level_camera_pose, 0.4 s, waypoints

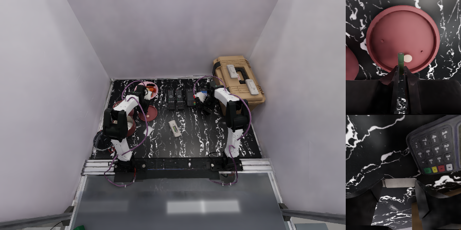R 267 921 576, -17 98 10, 48 0 88, 61. L -206 897 546, 11 95 30, 96 -2 -28, 9. Camera 952, 0 86 50, 100 0 0
R567730394483598510548500588061 L449724386511595530596498472009

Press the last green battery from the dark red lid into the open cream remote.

R567730394482598510547499588056 L487713365502599512598496518000
